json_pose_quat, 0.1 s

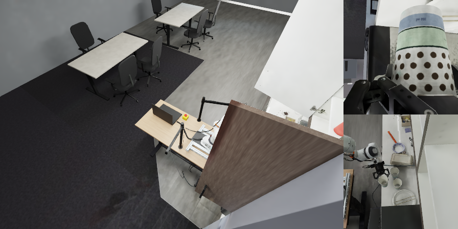R 448 55 197, 26 -82 -50, 96 29 3, 81. Camera 152 -1082 1880, -37 50 -78, 81 59 0
{"arm": {"position": [0.448, 0.055, 0.197], "rotation": [0.406, 0.522, 0.693, -0.288], "gripper": 0.081}}

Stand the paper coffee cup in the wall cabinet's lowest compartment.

{"arm": {"position": [0.443, 0.054, 0.205], "rotation": [0.403, 0.513, 0.698, -0.296]}}
